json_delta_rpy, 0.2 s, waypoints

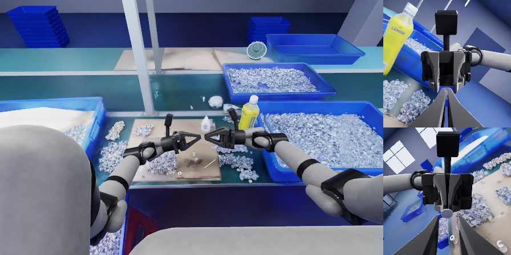R 538 -9 162, 0 100 0, 82 -1 -57, 20. L 537 28 163, 12 -98 18, -82 0 57, 2. Base. Camera 65 60 691, 70 -1 -71, -1 -100 1

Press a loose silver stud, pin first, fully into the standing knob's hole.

{"right": {"position": {"x": -1.4, "y": 4.1, "z": -2.5}, "rotation": {"roll": -0.2, "pitch": 0.2, "yaw": -0.1}, "grip": 0.24}, "left": {"position": {"x": -0.1, "y": 0.2, "z": -0.1}, "rotation": {"roll": -0.1, "pitch": 0.0, "yaw": 0.1}, "grip": 0.00}}
